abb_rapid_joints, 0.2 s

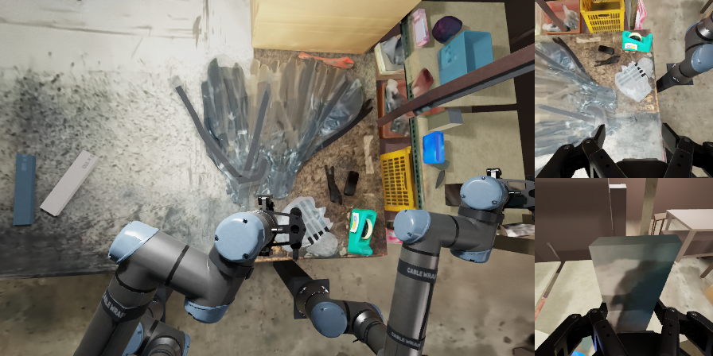R joints -99 -89 -84 -86 37 76, 451 -773 494, -2 -81 -59, -100 2 0, 71. L joints -118 -95 -69 -98 73 61, 382 -97 460, -2 -32 -95, -100 2 1, 87. Camera 450 22 1197, 7 -15 -99, -1 -99 15
T_ROB_R: MoveAbsJ [-98.9,-89.4,-83.8,-86.2,37.1,76.4], vmax, fine, tool0;
T_ROB_R: g_MoveTo 71.2;
T_ROB_L: MoveAbsJ [-118.4,-94.6,-68.7,-98.2,73.1,60.8], vmax, fine, tool0;
T_ROB_L: g_MoveTo 86.9;

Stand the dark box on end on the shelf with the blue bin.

T_ROB_R: MoveAbsJ [-100.3,-90.0,-86.1,-80.6,34.8,73.2], vmax, fine, tool0;
T_ROB_R: g_MoveTo 31.4;
T_ROB_L: g_MoveTo 87.6;
